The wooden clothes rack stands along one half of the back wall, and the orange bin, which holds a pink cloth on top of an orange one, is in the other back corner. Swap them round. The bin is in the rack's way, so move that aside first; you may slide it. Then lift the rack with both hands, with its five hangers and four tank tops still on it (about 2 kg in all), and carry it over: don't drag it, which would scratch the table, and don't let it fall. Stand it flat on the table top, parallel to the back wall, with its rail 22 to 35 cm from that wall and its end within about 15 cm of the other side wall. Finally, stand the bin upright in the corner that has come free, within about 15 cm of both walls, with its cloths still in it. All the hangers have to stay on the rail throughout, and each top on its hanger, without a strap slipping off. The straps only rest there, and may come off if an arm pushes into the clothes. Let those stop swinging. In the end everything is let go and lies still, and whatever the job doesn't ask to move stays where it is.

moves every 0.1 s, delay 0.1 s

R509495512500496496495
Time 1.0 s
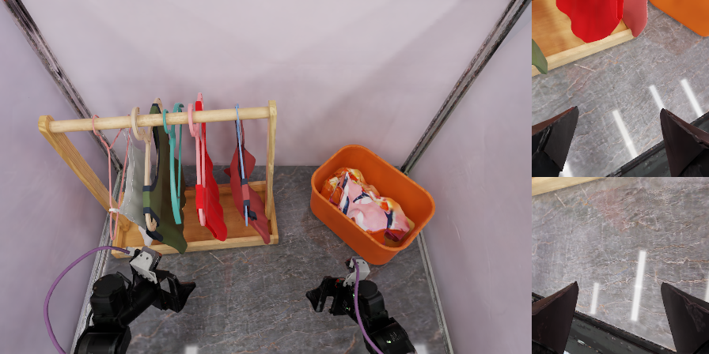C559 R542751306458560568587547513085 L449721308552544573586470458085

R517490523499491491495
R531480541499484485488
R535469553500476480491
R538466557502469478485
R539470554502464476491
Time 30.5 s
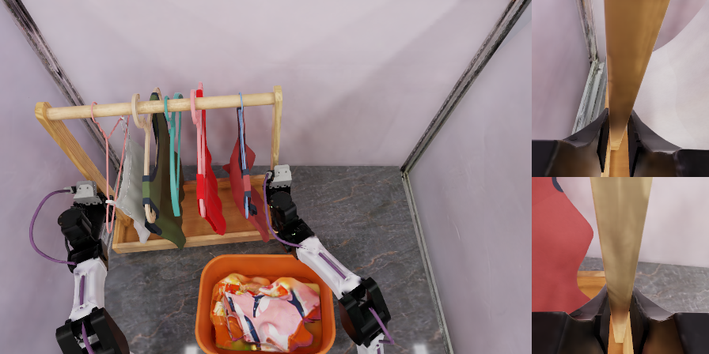C559 R511733390491513599600498510016 L382737375491523597599496510017

R553471490504502500490 L548448503515501505490
R554469490505502501490 L548446503516501505490
R544468491505502501490 L540445503517500505490
R543468492506502501490 L539446504518500505490
R544469493506502501490 L540447504518500504490
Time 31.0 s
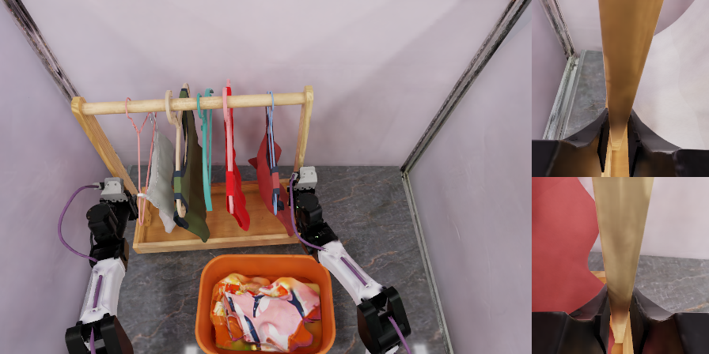C559 R530733388494516599600497507016 L401737377494526596600498507017

R546470492506501501490 L542449505518500504490
R550470492506501501490 L545449505518500503490
R551468492507501501490 L545448506518500503490
R548466492508501502490 L544446505519499502490
R548466492508501502490 L544445505519499502490
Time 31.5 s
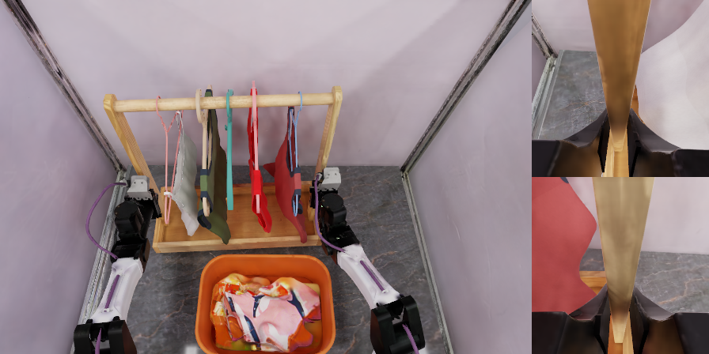C559 R548734386496518598600497504016 L419738378497527596600500503016

R548465493509501502490 L543445506519499501490
R546465493509501502490 L542445507519499501490
R547464493509502502490 L543444508520499501490
R548463493510502502490 L544444510520499501490
R548462493510502502490 L544444512520500501490
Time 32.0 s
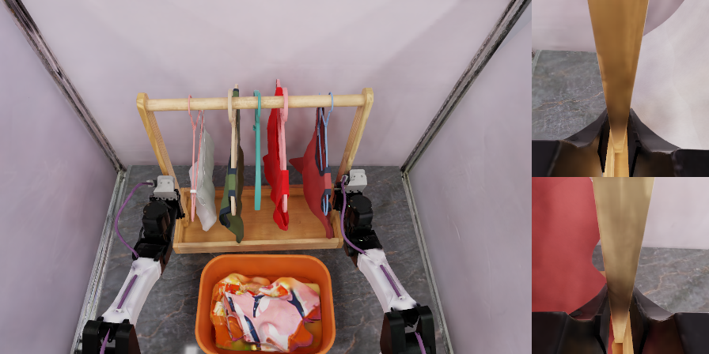C559 R565735385497520598600498503016 L436738378498527596600500502016

R549462493510502502490 L545445514519500501490
R551460495511502502490 L546445516519499501490
R549459496511502501490 L546448517518499500490
R549460496511502501490 L546451514518498500490
R549460495511501501490 L546453512517497499490
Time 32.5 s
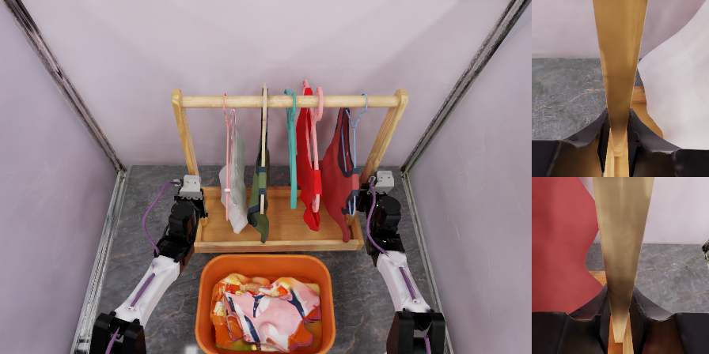C559 R583735384499521598600500501016 L454735378502524597600502498017

R547459496511501500490 L544454511516496499490
R547459495512500500490 L544455509516496499490
R547459495512500500490 L544456507516495499490
R536458497512499500490 L534458506515495499490
R535460498512499500490 L533460505514494498490
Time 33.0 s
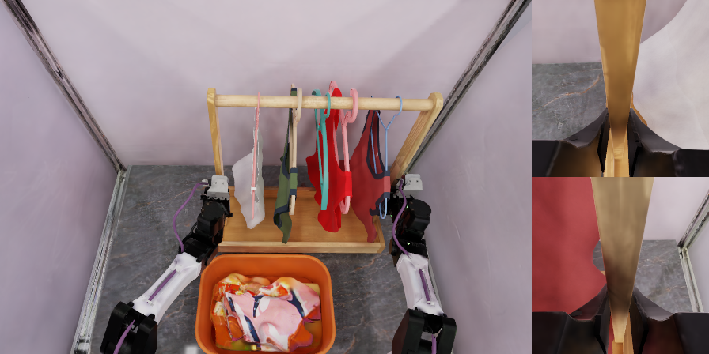C559 R600736381500521598600501499016 L471735378504522597600503496017

R535462499512498500490 L533464504514494498490
R535466501511498500490 L532468503513494498490
R534470502511498499490 L531473502512493498490
R528476505510497499490 L524479503511493498490
R522479507510497499490 L519483505511493498490
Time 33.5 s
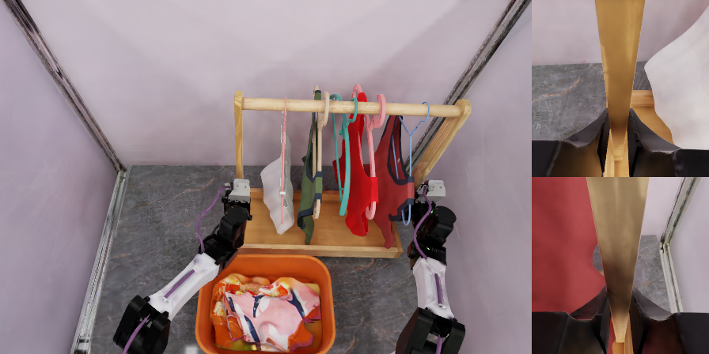C559 R615738377502521598600503497016 L486736376505521598600504494017

R515482509510497499490 L512486506511493498490
R510482510511497498490 L508488506511493498490
R506488510510497499490 L503491506510493498490
R503495509509497499490 L500496505508493499490
R501501508508497500490 L498500504507493499490
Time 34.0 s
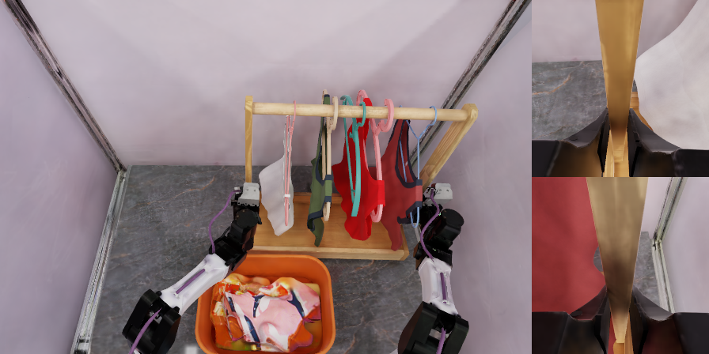C559 R619740377502520598600502497016 L490740377505520598600503495017

R500506507507497500490 L497505503506493500490
R500506507505497500490 L496503502506494500490
R500510506504498501490 L496505501506494500490
R500513506502498501490 L496506500505494500490
R500515505 L496507500504494501490
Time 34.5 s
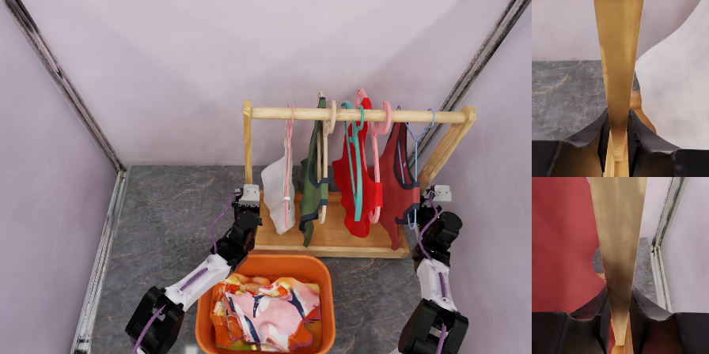C559 R619741378502516599600500498016 L490742378504518598600501496017

R499515505500498502490 L497506501504494501490
R499518504500498502490 L496507500504495502490
R499521503499498503490 L496509500503495502490
R499523503499498503490 L496512500503495502490
R499525503498498503490 L496513500503495502490
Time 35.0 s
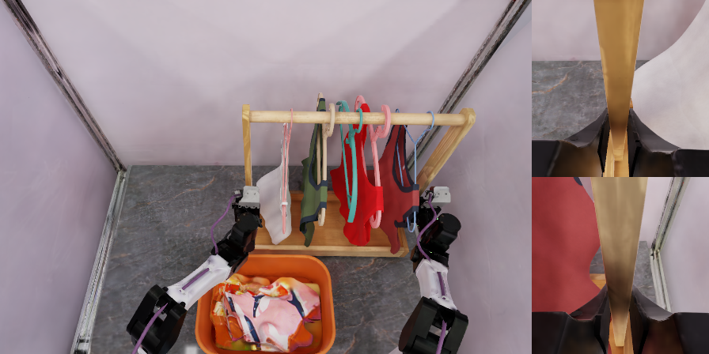C559 R620741378502513599600499499016 L490743378503517599600501496016

R499524503497498503490 L496512500502495502490
R499523502497498503490 L496512499502495502490
R499523502496498503529 L496511499501495502530
R499523502496498503529 L496511499501495502530
R499523501496498504527 L496512499500495502527
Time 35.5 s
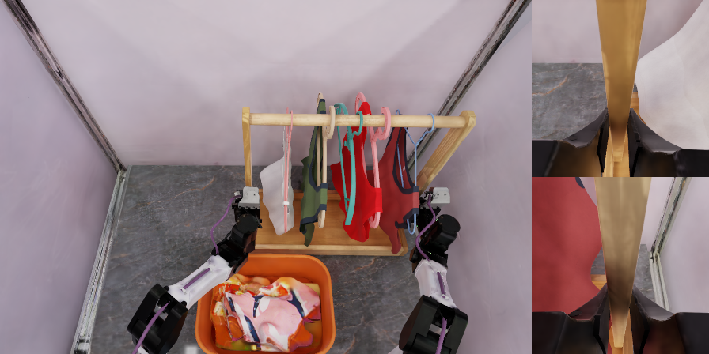C559 R621737379502504600600492498041 L490737380502506600600494498043

R494540499488498511500 L496536494491497509500
R490549498484498514500 L498553492485499514500
R490550498483498514500 L500556492484500515500
R490547497484498513500 L500555493484501514500
R491539496486498512500 L500554494484501514500
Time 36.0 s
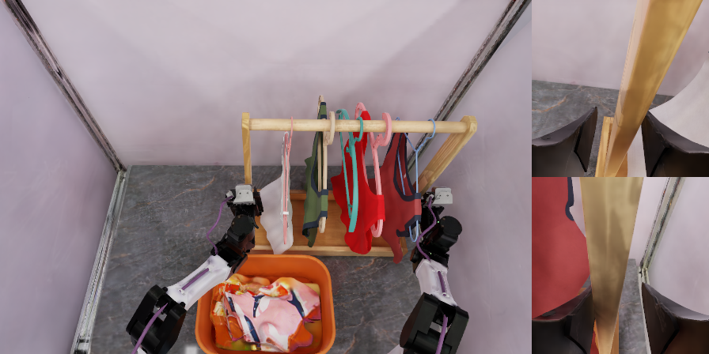C559 R622739380503504600600493498044 L488733380497501600599490503045

R492530495489498509500 L501549494485502513500
R493523495491499507500 L501536494488502511500
R495518495492499504500 L500521495492502507500
R496515496494499503500 L500509497495501504500
R497511497496499501500 L500504498497501502500
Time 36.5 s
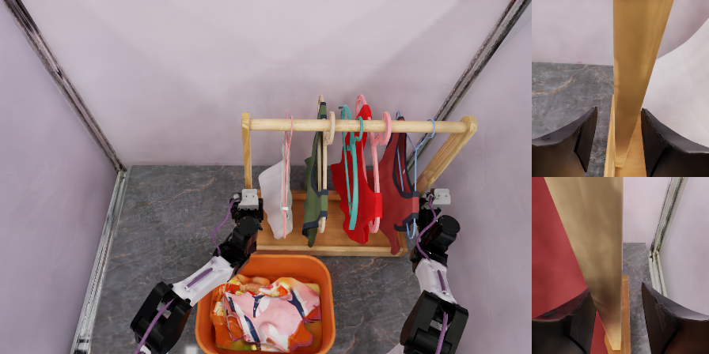C559 R621745379501513599600501499044 L488745379498513599600501502045

R498505498
L500497500
R500497500 L500494501
R500496501 L500494501
R500496501 L500493501
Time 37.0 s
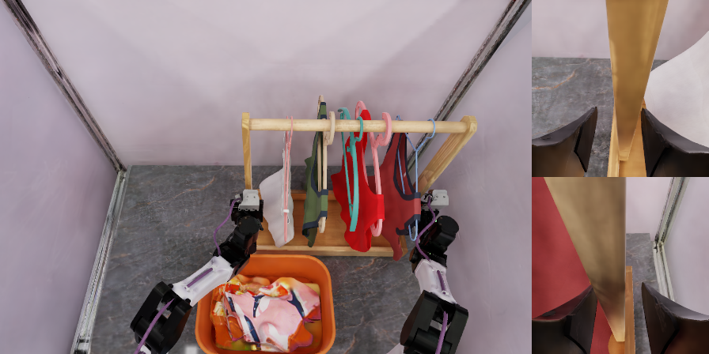C559 R620747379501515599600502499044 L488747378497515599600503502045

R500496501 L500493501
R500496501 L500493501
R500497501 L500493501
R501497501 L500494501
R501497501 L500494501
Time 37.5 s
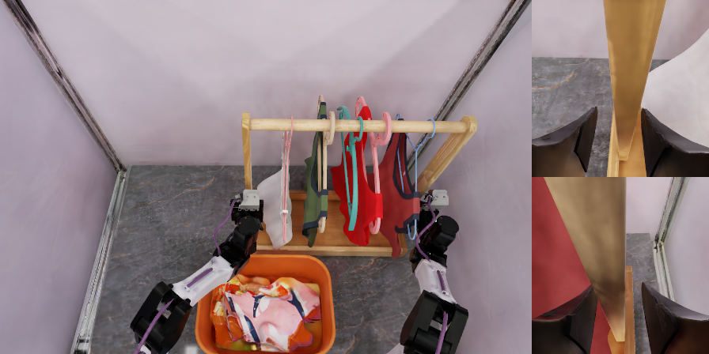C559 R620747379501515599600502499044 L488747378498515599600503502045

R501496501 L500494501
R500496501 L500494501
R500497501 L500494501
R500497501 L500494501
R500497500 L500494501
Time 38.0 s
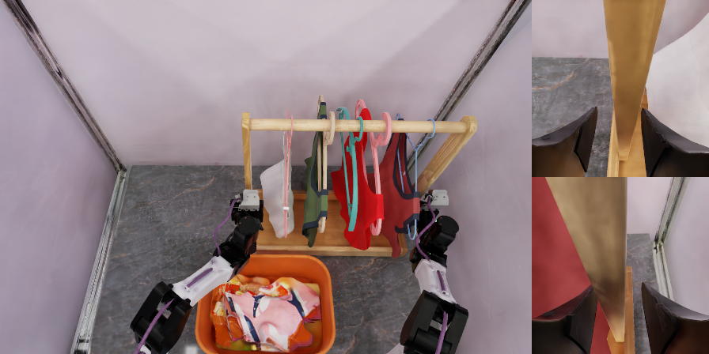C559 R620747379501515599600501499044 L488747378498515599600503502045

L500494501
L500494501
L501495500
L501495500
L501495500
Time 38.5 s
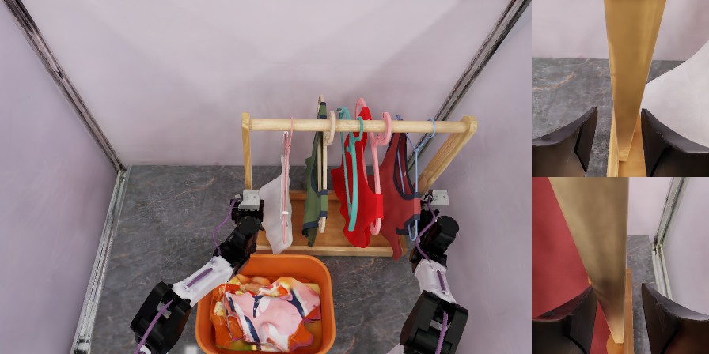C559 R621747379501514599600501499044 L488747378498515599600502502045

L500496501
L500497501
L500499500
hold
hold
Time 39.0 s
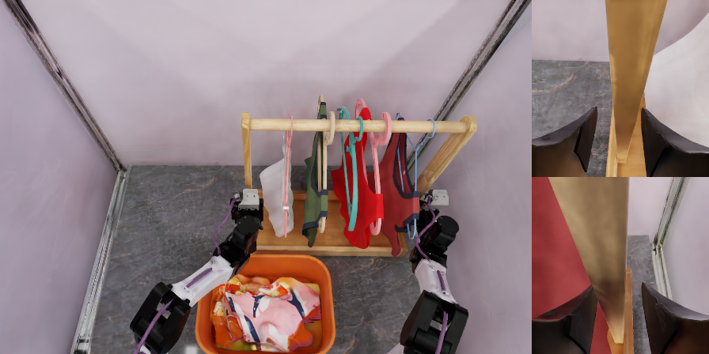C559 R621747379501514599600501499044 L489745378498514599600502502045

L499502500
L499502500
L499502500
L500502499
hold
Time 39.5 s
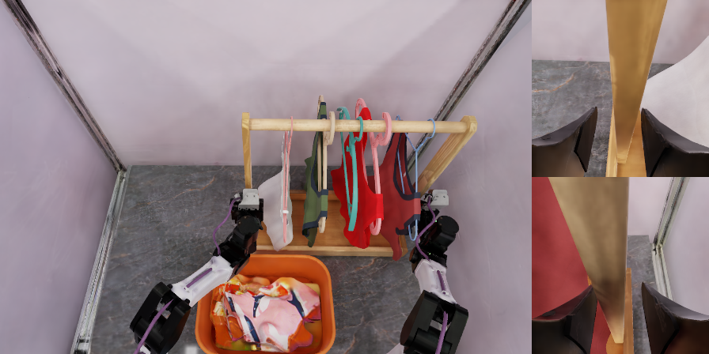C559 R621747379501514599600501499044 L489745378498514599600502502045

hold
hold
hold
hold
hold
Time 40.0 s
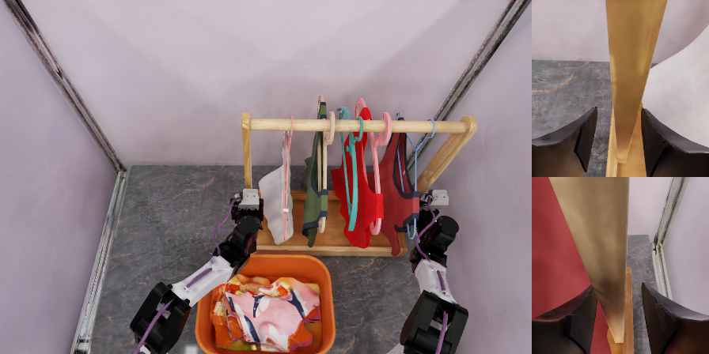C559 R620747379501514599600501499044 L489745378498514599600502502045

hold
L500502500
L500502500
hold
L500502500
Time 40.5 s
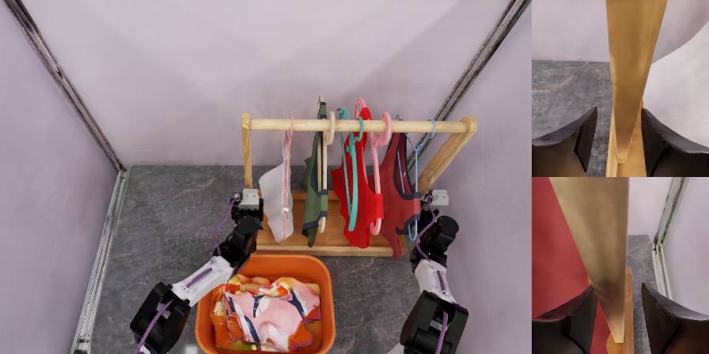C559 R620747379501514599600501499044 L489745378498514599600502502045

hold
hold
hold
hold
hold
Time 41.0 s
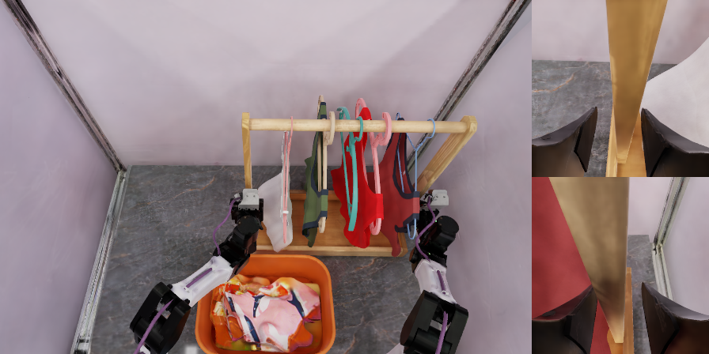C559 R620747379501514599600501499044 L489745378498514599600502502045

hold
hold
hold
hold
hold
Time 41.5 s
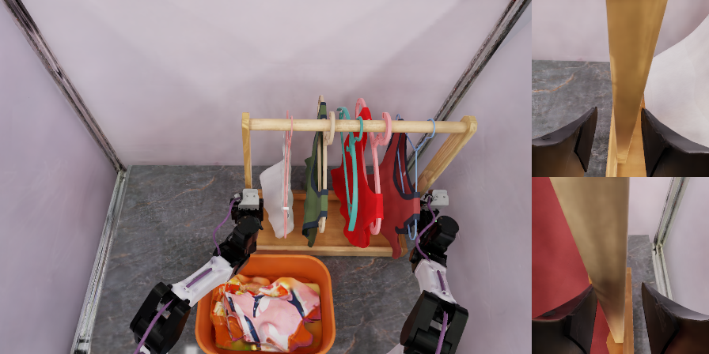C559 R620747379501514599600501499044 L489745378498514599600502502045

hold
hold
hold
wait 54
R500500487 L499498483
R500499474 L498496467
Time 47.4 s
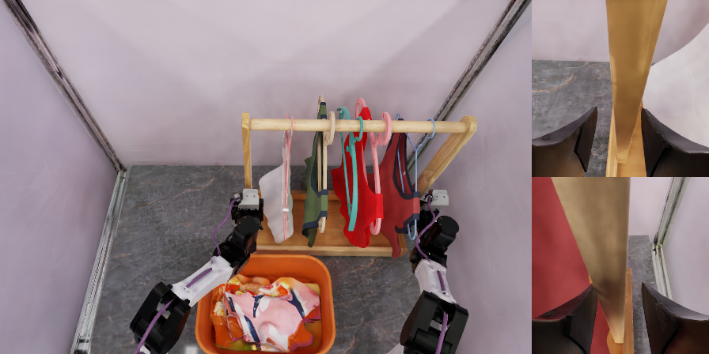C559 R620747379501514599600501499044 L489745378498514599600502502045

R501497452 L496491442
R503490440 L496474426502501498500
R508488431 L488461419500505496500
R507489431 L479461419496509496500
R503494434 L468472421488515499500
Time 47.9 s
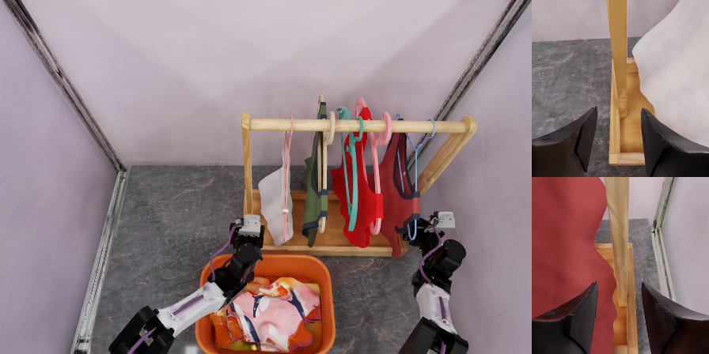C559 R620744356502514599600502498044 L488743351507518598600504493045

R501499436 L464486421481520503500
R500504446498497500500 L472500421477527508500
R499507455497497501500 L479512419474531512500
R497510475497496502500 L490523422474534517500
R497513487496497502500 L498529425475535522500
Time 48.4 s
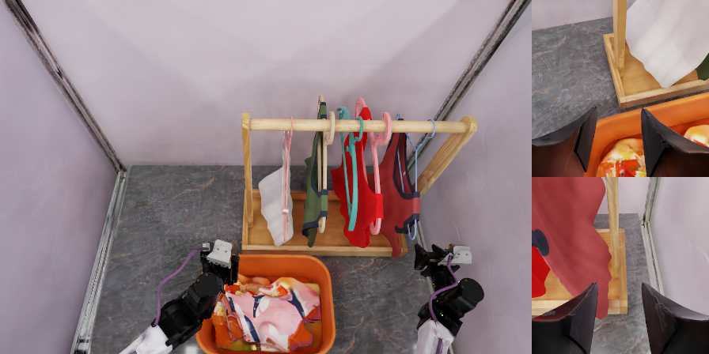C559 R621740335503510599600499497044 L477732324532534589594502466045

R498513496496497502500 L506525429479537524500
R501513498496499502500 L512514433484538523500
R502511498497499502500 L513505435487538521500
R503510498497500502500 L512501437489537520500
R503509499 L511499438490537520500
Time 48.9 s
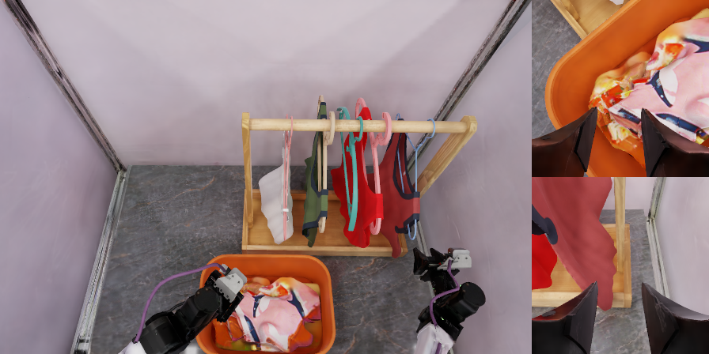C559 R619741334500512599600500500044 L481738300552562559569512428045

R503508499 L510501440490536520500
R502507500 L509504440490536521500
R502504500 L507504440490536521500
L506503442491535520495
L505501445491534519495
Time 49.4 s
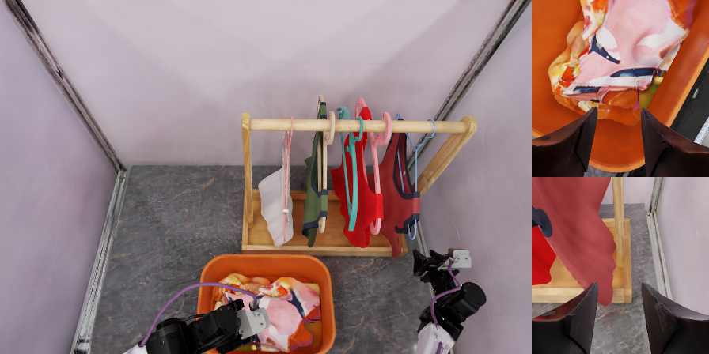C559 R620744334500514599600502499044 L487739278554580527528513405044

L505510455492528515500
L506519464492523512500
L502517478495514508500
L500511488496509505500
L498506493498505503500
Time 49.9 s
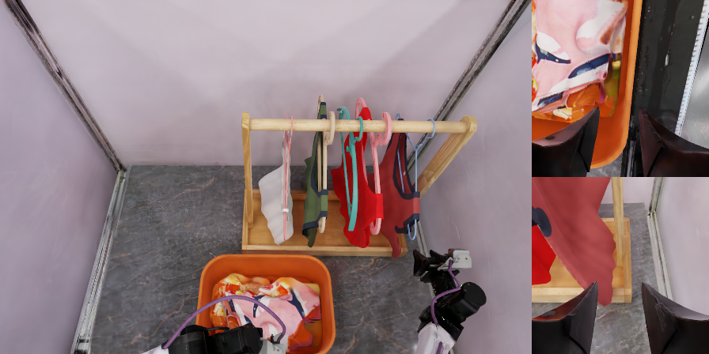C559 R620744334500514599600502499044 L490743267547588508503507400041

L497504495499504502500
L497504496499503502500
L497504496499503502500
L497503496499503502500
L497503497
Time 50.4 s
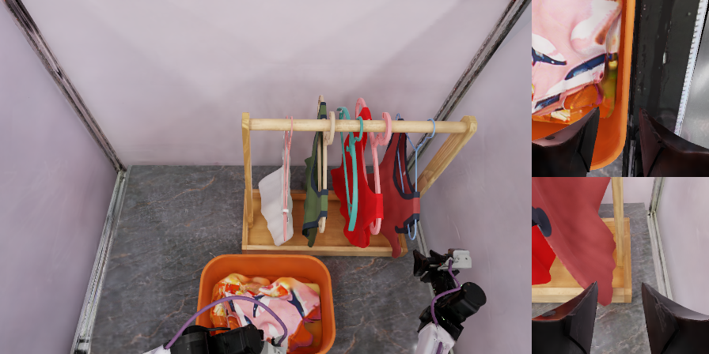C559 R620744334500514599600502499044 L490743266547588506500506400041

L498502498
hold
hold
hold
hold
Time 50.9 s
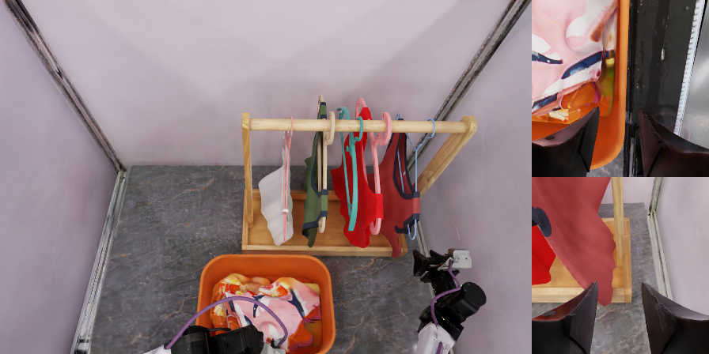C559 R620744334500514599600502499044 L489744265546589505499506400041

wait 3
L505509501
L510519501
L516528501
L522529502
L525524503501498496500
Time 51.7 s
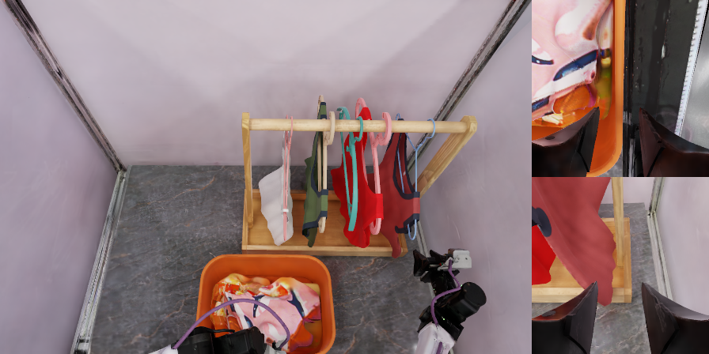C559 R620744334500514599600502499044 L490752265541591503497505400041

L522513504501498494500
L520509505502497494500
L518507505501497494500
L517509504501497495500
L515510504501497496500
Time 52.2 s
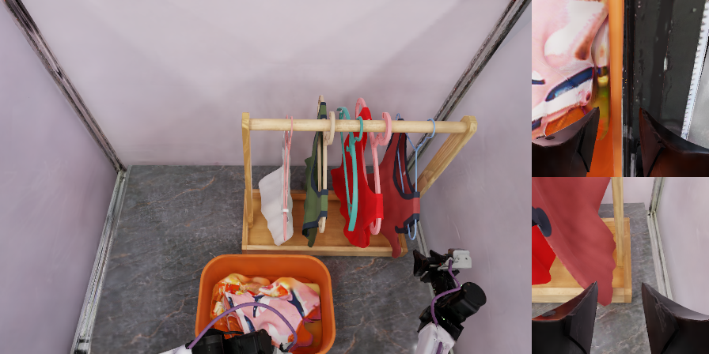C559 R620744334500514599600502499044 L494758265543590503496505400041

L514508503501497496500
L512504504501497496500
L512503504501496496500
L511504504501496497500
L511507504501496497500
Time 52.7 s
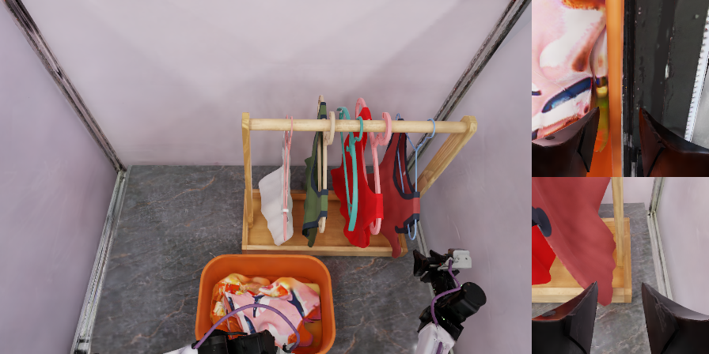C559 R620744334500514599600502499044 L496761265544590503496505400041

L510505504501497498500
L508503504501497497500
L508499504501497497500
L507498504501497497460
L507497504501497497460
